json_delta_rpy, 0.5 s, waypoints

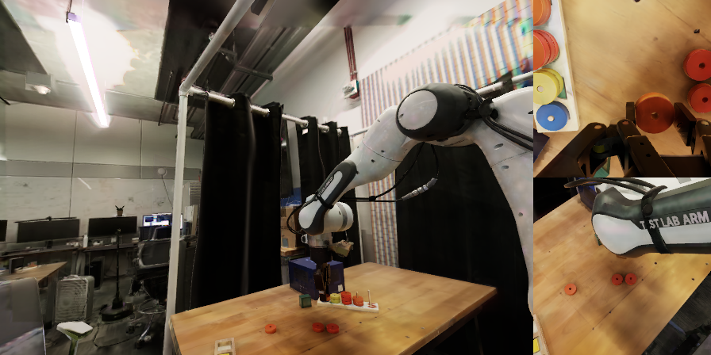R 569 20 75, -1 0 -100, -63 78 0, 35. Camera -84 503 379, 90 -40 14, -40 -92 -5

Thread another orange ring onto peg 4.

{"arm": {"position": {"x": -1.9, "y": -75.1, "z": 4.8}, "rotation": {"roll": 0.2, "pitch": -0.6, "yaw": -0.6}, "grip": 0.00}}
